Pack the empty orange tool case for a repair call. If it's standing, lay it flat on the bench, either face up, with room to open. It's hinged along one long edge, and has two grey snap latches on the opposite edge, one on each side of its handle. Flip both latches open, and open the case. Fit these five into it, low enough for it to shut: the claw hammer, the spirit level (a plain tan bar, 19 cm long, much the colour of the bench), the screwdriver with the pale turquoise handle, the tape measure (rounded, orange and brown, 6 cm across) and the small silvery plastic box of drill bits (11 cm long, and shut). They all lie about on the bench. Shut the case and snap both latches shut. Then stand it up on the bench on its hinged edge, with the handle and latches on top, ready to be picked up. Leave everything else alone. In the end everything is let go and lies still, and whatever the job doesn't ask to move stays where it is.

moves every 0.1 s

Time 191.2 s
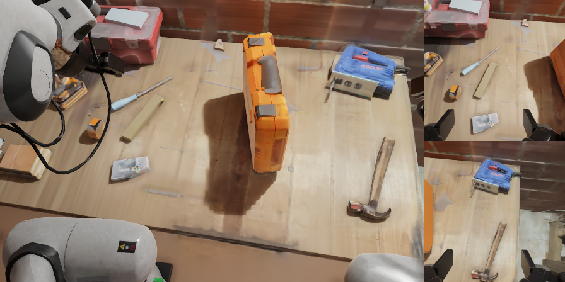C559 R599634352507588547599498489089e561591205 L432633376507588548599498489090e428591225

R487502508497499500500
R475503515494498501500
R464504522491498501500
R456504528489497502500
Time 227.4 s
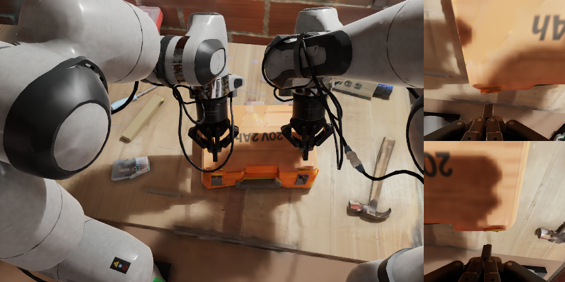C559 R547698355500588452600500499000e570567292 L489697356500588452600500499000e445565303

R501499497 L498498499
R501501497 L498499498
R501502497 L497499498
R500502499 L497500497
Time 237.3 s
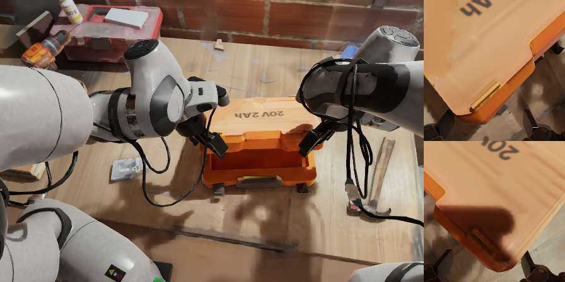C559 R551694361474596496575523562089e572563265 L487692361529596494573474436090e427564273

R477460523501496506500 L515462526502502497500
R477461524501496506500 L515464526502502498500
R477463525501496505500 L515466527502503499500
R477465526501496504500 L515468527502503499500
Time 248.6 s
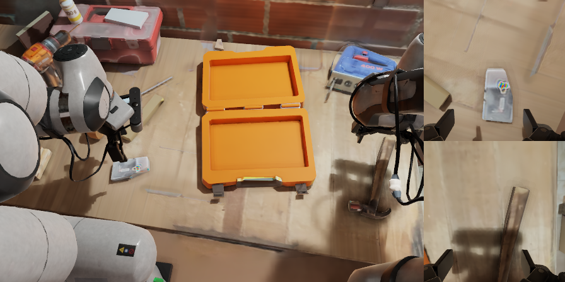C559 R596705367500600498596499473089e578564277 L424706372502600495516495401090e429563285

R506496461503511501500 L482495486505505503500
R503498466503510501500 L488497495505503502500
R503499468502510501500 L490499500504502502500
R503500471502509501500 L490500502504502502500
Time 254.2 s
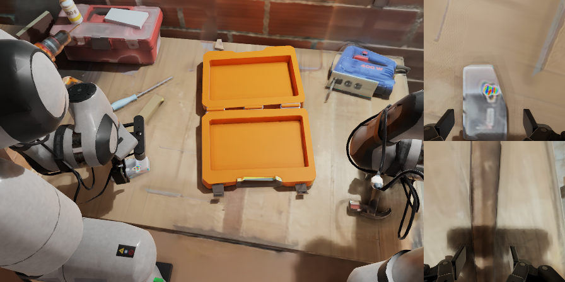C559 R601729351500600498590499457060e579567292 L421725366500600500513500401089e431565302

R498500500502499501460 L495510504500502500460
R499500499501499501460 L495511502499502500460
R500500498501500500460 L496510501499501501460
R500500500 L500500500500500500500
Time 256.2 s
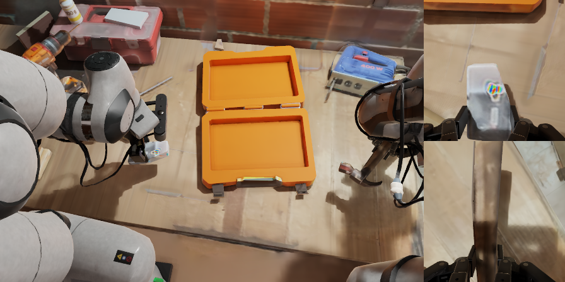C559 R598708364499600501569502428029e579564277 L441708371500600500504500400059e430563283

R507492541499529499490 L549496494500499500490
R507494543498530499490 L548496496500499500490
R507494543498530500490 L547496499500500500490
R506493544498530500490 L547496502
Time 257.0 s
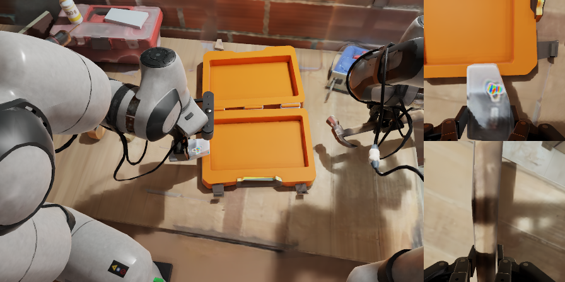C559 R599708384499600501520501402029e578568293 L470706371501600501499501400059e435563288

R503502526499516500490 L549501504498499502490
R502502517499509500490 L549500504498499501490
R502498511499506499490 L549500504498499501490
R502493509500504499490 L548499504498499501490
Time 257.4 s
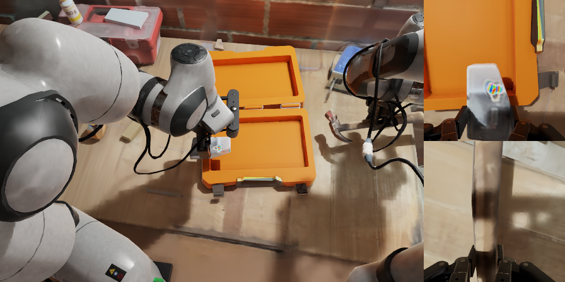C559 R599711387499600499512500401029e578570299 L484706372501600501497501400059e440563293

R502490509500504499490 L549499504499499502490
R502488509501503499490 L549499504499499502490
R502488509501503499490 L549499504499499501490
R501489507 L549500504498500501490
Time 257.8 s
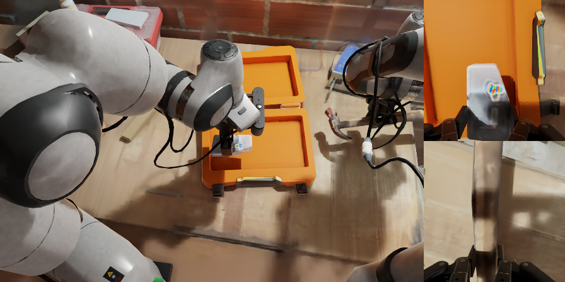C559 R599710389499600501510501401029e578570299 L499706373501600501494501400059e445564299

R501492503 L548500504
R502495499 L548499504498499502490
R502497496 L548499504
R503498496 L544499505499499502490
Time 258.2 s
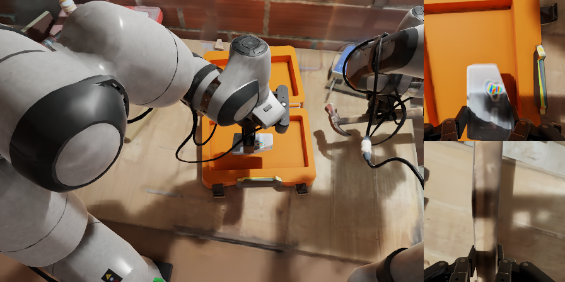C559 R599709391499600501509501400029e578570299 L512706374501600500492500400059e450566303

R502498496 L538499505
R501498497 L530499505
R500498498 L521499505
R499498498 L516501505500499503490
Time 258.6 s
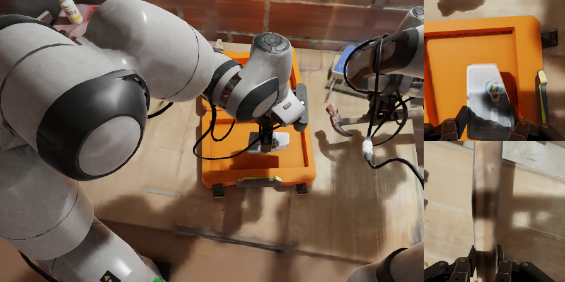C559 R600709390500600500509500400029e578570299 L523706374502600499492499400059e455568308

R499499498 L512502505501499503490
R499499498 L509503504501499503490
R499500498 L508503503501498503490
R499500498 L508503503501498503490
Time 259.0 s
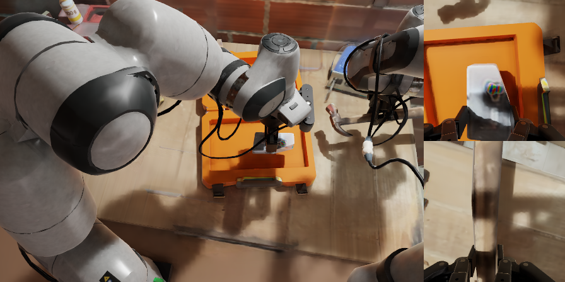C559 R600708390500600500509500400029e578570298 L527708375502600499491499400059e457569310

R499501498 L508502504501498502490
L508502504
L506501504
L503499504501498502490
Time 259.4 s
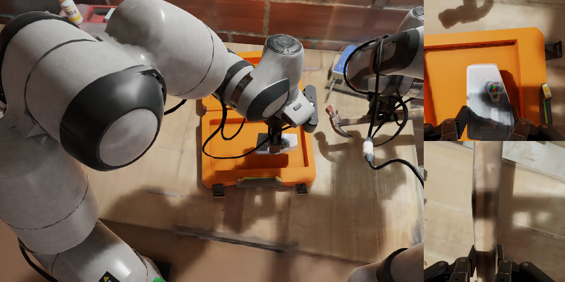C559 R600709389500600500509500400029e578570298 L529709375502600498490498400059e459571312

L502498503502498502490
L500497503502498502490
L500497503502498502490
L500497503502498502490
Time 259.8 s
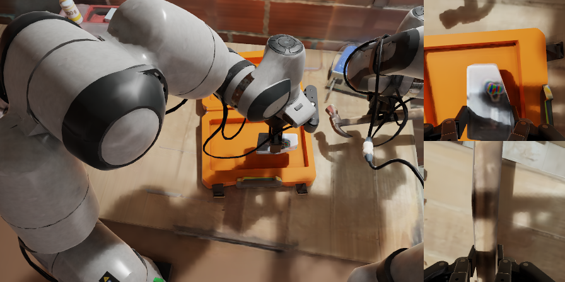C559 R600709389500600500509500400029e578570298 L529709375501600499491499400059e459571312

L500497502
L499498501
L498499501
L497499501
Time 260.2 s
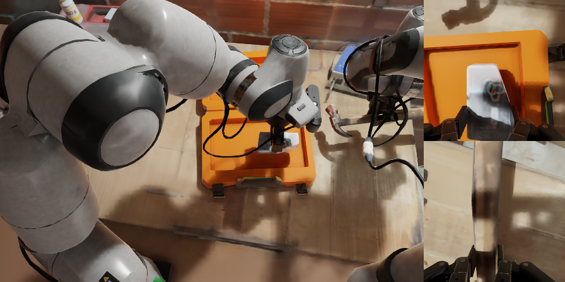C559 R600709390500600500509500400029e578570298 L530709376500600500492500400059e459571312

L497500501
L498500501
hold
hold
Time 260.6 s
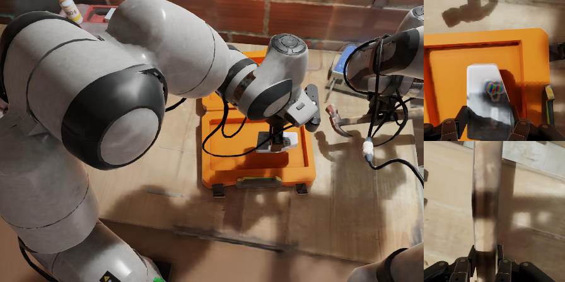C559 R600708390500600500509500400029e578570298 L529709376500600500492500400059e459571312

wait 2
L501507500
L502515501499501501490
L502525501
L503532502
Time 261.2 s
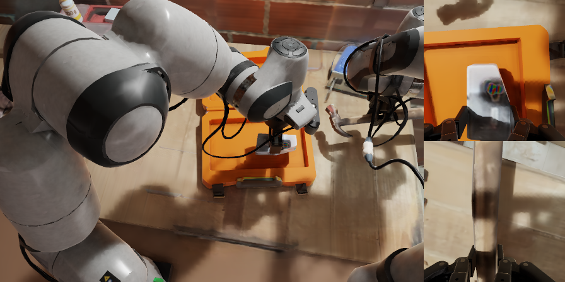C559 R600709390500600500509500400029e578570298 L529712375498600499491499400059e460572314

L504535503
L505534503
L504528504
L503522505
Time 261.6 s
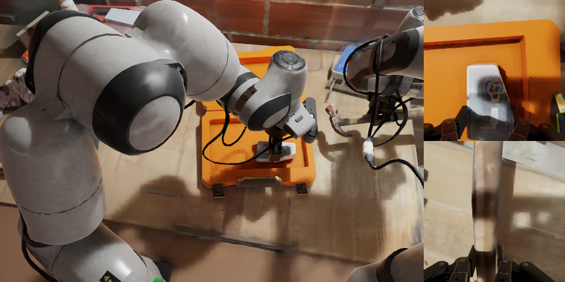C559 R599709390500600500509500400029e578570298 L529721375498600498491498400059e464575318

L503514505
L502508506
L501508505
L501508505
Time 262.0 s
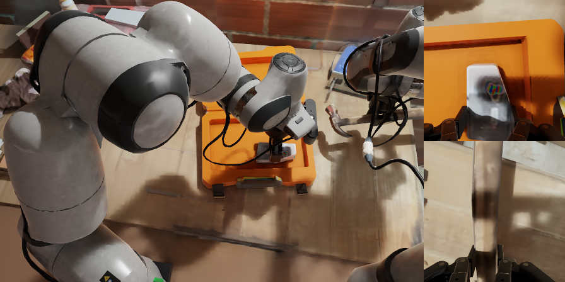C559 R599709390500600500509500400029e578570298 L530722375498600498491498400059e465576320

L501508505502500498514
L501508505502500498511
L500508504501500499511
L499507502501500499506
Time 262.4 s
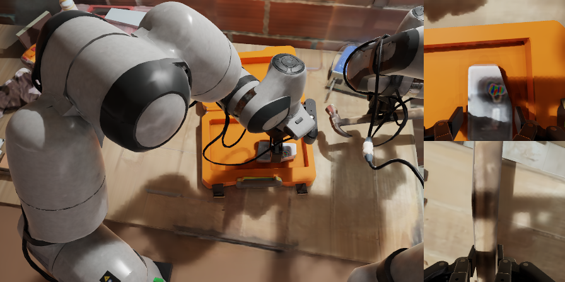C559 R599709390500600500509500400029e578570298 L530723376499600499491499400070e465576320

L498505501
L499502501
hold
hold
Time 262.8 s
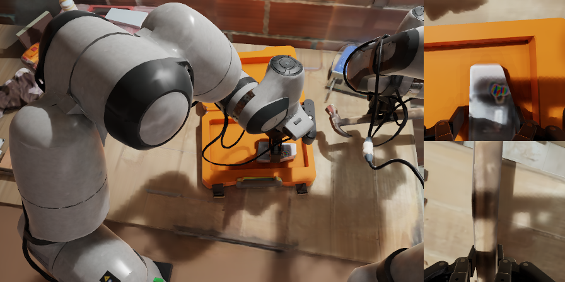C559 R599709390500600500509500400029e578570298 L530724376500600499491499400070e465577321

L499499498
L499499498
L499499498
L499488498
L499477498
L496462500
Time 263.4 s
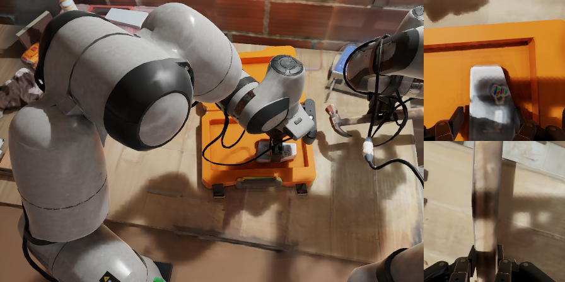C559 R599709390500600500509500400029e578570298 L530724377500600500491500400070e465577321

L493449500
L490441500
L478449504498497500520
L467461507497495500520
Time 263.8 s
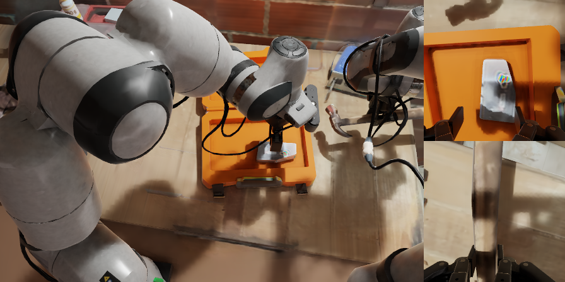C559 R599709390500600500509500400029e578570298 L528710379499600502493502400076e460572314

L456477511497494500520
L450488513497494499507
L450494512497494499500
L452494512497495498500
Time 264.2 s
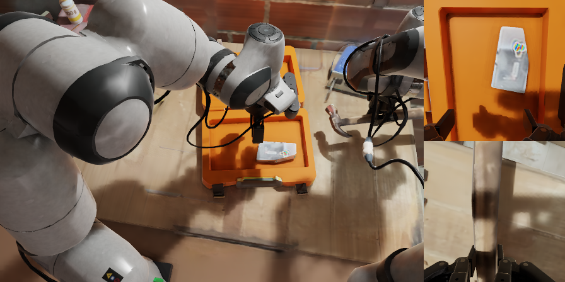C559 R599709390500600500509500400029e578570298 L515707385497600501500501400089e455570312

L454493512498495498500
L456491512498495497500
L456491512499494497500
L456490513499494497500
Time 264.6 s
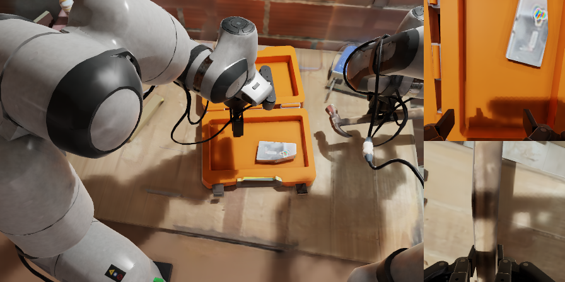C559 R599709390500600500509500400029e578570298 L501708391497600500506501400089e451569312

L457491513499494497500
L457491513499495497500
L457491513499495497500
R486499500 L457491513499494497500
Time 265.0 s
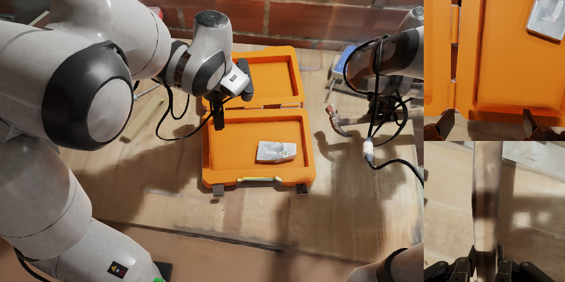C559 R599709390500600500509500400029e578570298 L487707397496600500513501401089e448568312

R471499500 L457491513499494497500
R459498500 L458491513499494496500
R450497499 L459491513499495496500
R448496498 L459491514499495496500
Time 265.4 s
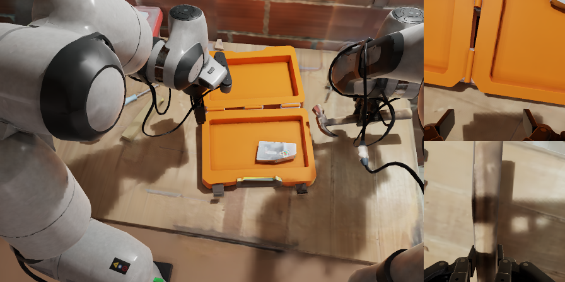C559 R590709390499600500509500400029e576570298 L476707402497600500519501402089e445568313

R450494497 L460491515499495497500
R452493496 L460491516499494497500
R454491495 L460491518499494497500
R455490495 L461491519499494497500
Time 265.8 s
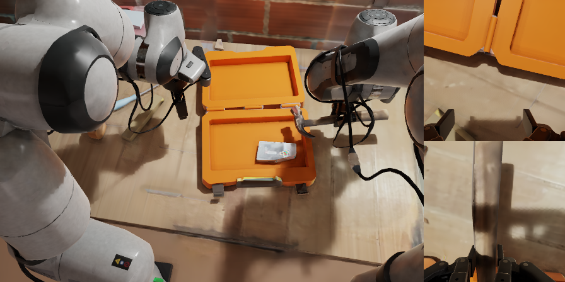C559 R575710391500600500509500400029e573570298 L462706406496600500525501403089e443568314

R455490495 L461492521499494497500
R454490495 L461494521499495497500
R454491495 L462496521498495497500
R454491495 L461498522497495497500
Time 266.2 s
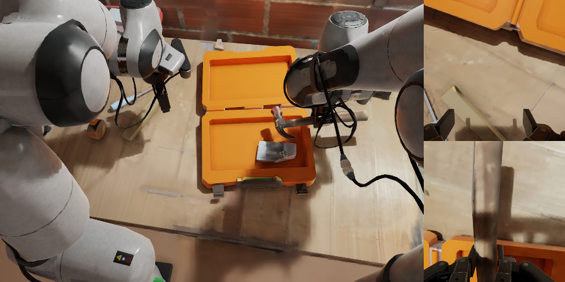C559 R559709390499600500509500400029e569569297 L447704412497600502532503405089e440568315

R454491496 L461500524497494497500
R455491498 L461501525497494497500
R454490500 L461502525497494497500
R453491501 L461502525497495497500
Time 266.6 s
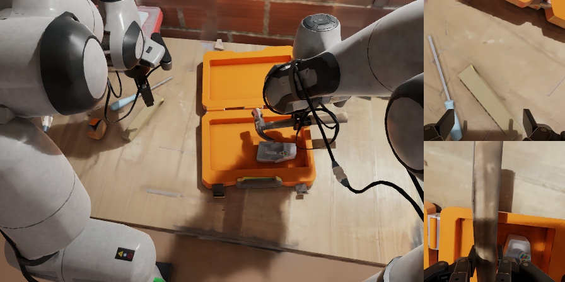C559 R544708389499600501509501400029e566569297 L434704418496600501539503408089e438570319

R454492502 L461502525498495497500
R453493502 L461501526498495496500
R454495502 L461501526498495496500
R457498503 L464501524498495496500
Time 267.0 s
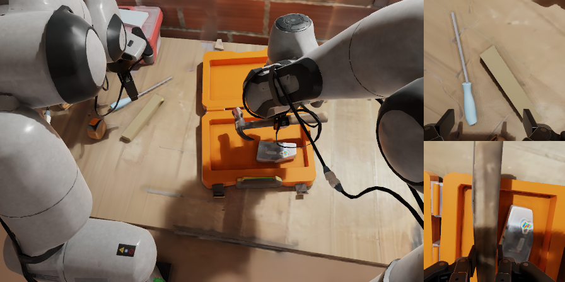C559 R530706388499600502509502400029e563570296 L421703424496600501545503411089e435572323

R468500504 L474501520498497497500
R473502504 L480502518498497497500
R477502505 L485503516498498496500
R479502505 L486503514498498496500
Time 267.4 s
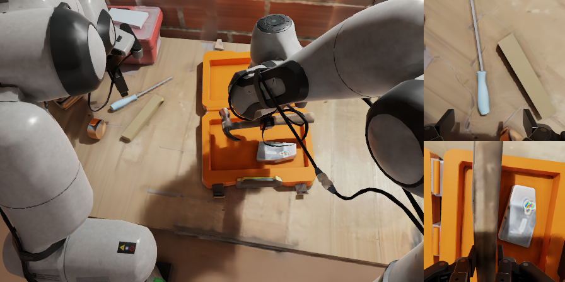C559 R522705388499600502509502400029e561570298 L413704428496600501549503413089e434574327

R480501504 L486503513498498496500
R482501503 L488503511498498496500
R488501503 L493502509498499496500
R491503503 L497504508498500496500
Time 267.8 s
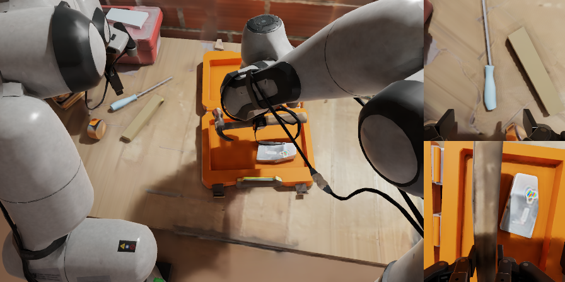C559 R517706389498600502509502400029e560571299 L409704430496600501551503414089e433575329

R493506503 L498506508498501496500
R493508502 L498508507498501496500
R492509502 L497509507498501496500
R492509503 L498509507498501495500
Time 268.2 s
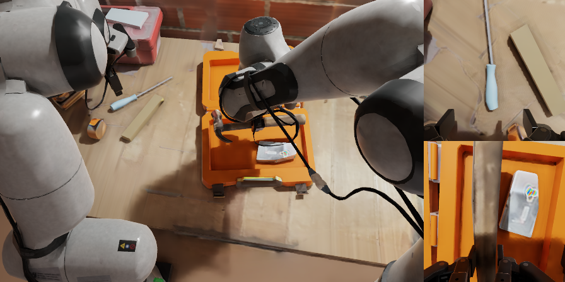C559 R516707388499600501509501400029e559572300 L407706430496600500551502414089e433576331

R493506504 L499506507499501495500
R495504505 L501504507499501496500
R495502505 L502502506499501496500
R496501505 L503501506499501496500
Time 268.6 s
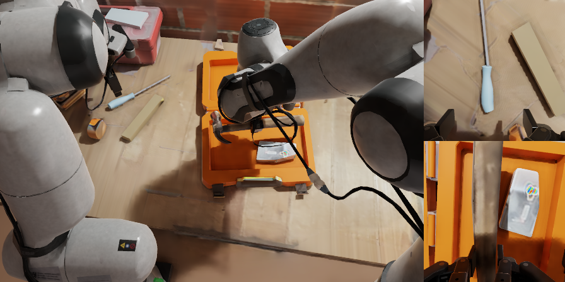C559 R516708388499600501509501400029e558572301 L407707430496600500551502414089e433577332

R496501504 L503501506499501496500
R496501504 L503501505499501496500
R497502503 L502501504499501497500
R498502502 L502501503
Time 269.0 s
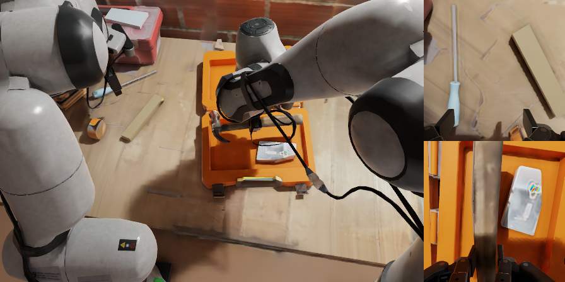C559 R515708389499600501509501400029e558573302 L407707431498600499550500414089e432578333

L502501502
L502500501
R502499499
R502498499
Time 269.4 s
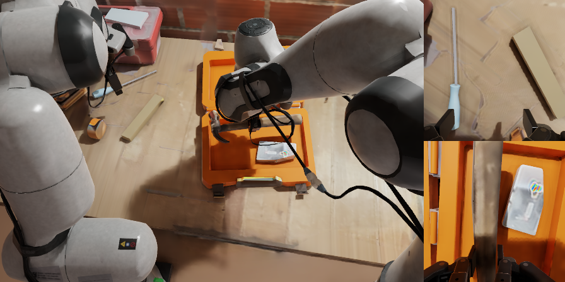C559 R515709389500600500509500400029e558573302 L407707432499600499550499413089e432578334

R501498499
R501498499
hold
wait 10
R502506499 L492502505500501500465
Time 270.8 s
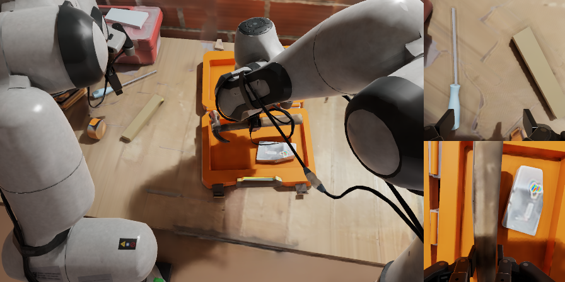C559 R515709389500600500509500400029e557573302 L407707432499600499550499413089e432578334

R504513500499500501490 L484506512500503500465
R503523500 L477509519501504499466
R502533500 L473513525500505499482
R500539501 L472517529500505500500
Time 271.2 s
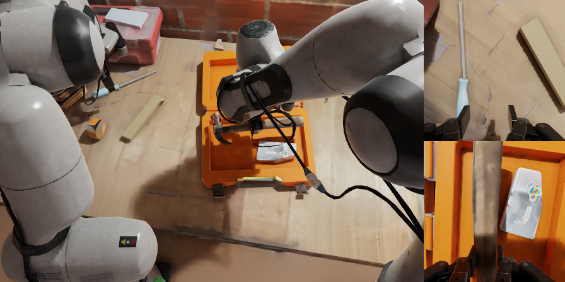C559 R516712389500600499509499400029e557574304 L401708435500600500547500412055e430580336

R498542503 L473519531499506500500
R498537504 L475520533499506500500
R498531504 L475519533499506500500
R498523504 L483516526500504500500
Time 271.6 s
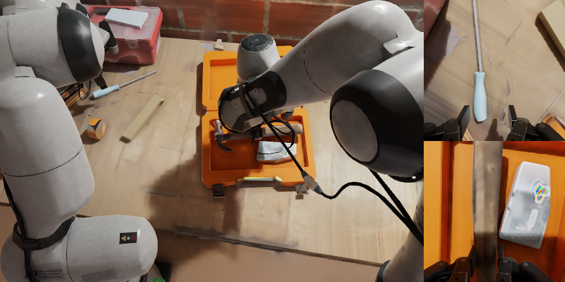C559 R516720388500600499508499400029e555577308 L393711441499600500542500409055e427585342

R498516505 L490512519
R498511505 L497514512
R498509505 L501516509
R498509505501499501514 L502524507
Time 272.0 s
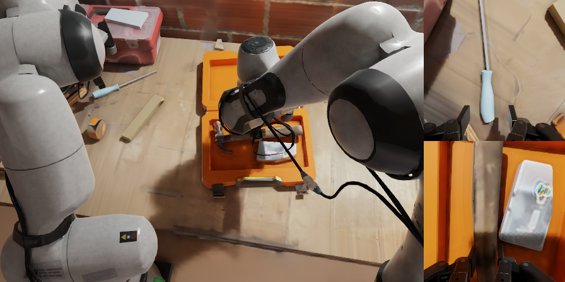C559 R516721388500600499508499400029e555578309 L391714443499600499541500409055e426589345

R498509505501499501511 L501532508
R498509505501499501511 L499538509
R498509504501499501506 L499541509
R500500501 L498535510
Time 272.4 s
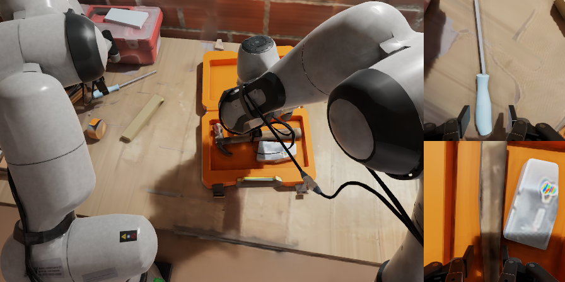C559 R516721390499600501509501400040e555578309 L392722443500600498541499409055e425592347

R500489499 L498528510
R502474498 L499518510
R504460497 L499511510
R507449493 L499507510
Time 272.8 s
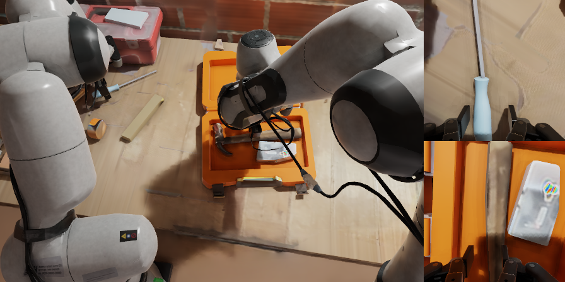C559 R515716392499600501509501400040e556576307 L392727443500600498541499409055e425594350

R507455491 L499506509
R515458487498501500539 L499507509
R523462484498501500539 L500507508
R533466483498502500538 L500507507
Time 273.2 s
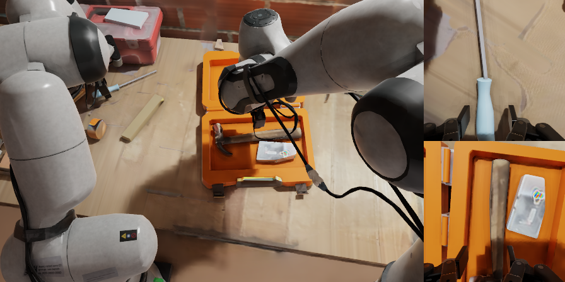C559 R518704392500600502509502400061e559572300 L392727444500600499541499409055e424595350

R540467482498502501525 L499506505
R543469486496503504512 L499504503500500500460
R544471490495503507500 L499501502500500500460
R542474497493504512500 L500499501500500500460
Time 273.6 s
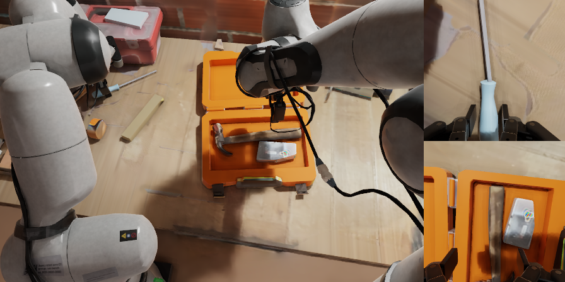C559 R530695392497600500507500400079e564569294 L391729445499600500541500409031e424597351

R540478504491505515500 L501498499500500500462
R537480510490505517500 L501494498500500500477
R534481517490505518500 L501491498500500500477
R529483520491505517500 L502476497500501500477
